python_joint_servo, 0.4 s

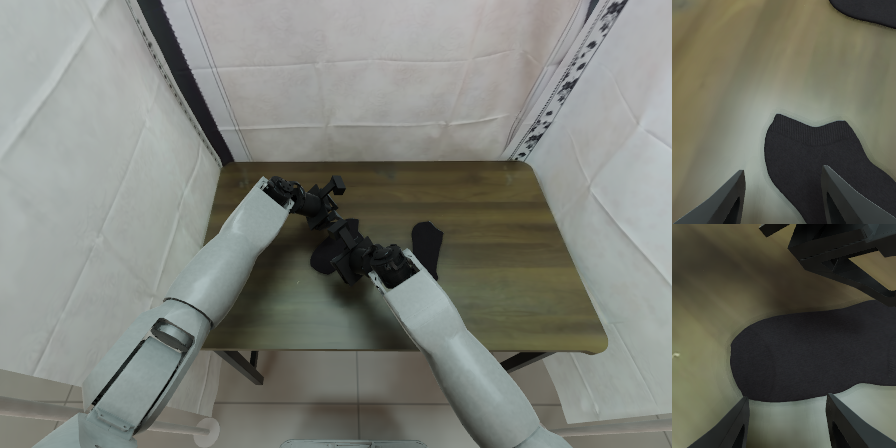R joints -6 -10 30 93 5 -48 21, 554 48 67, 50 46 -73, 70 -72 2, 47. L joints 30 21 -35 -63 -3 17 55, 687 58 65, 23 -68 -70, -95 -31 -1, 47. Torso joints -240. Base. Head 0 56. Camera 160 58 797, 56 0 -83, 1 -100 0
right.servo_j([-0.100, -0.176, 0.529, 1.631, 0.092, -0.845, 0.368])
right.gripper.move(0.047)
left.servo_j([0.530, 0.360, -0.619, -1.103, -0.060, 0.305, 0.963])
left.gripper.move(0.047)
torso.move(-0.240)
base.move(0.000, 0.000, 0.000)
head.move(0.000, 0.975)

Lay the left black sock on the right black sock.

right.servo_j([-0.144, -0.165, 0.582, 1.578, 0.095, -0.835, 0.404])
right.gripper.move(0.041)
left.servo_j([0.621, 0.303, -0.670, -0.954, -0.076, 0.203, 1.040])
left.gripper.move(0.041)
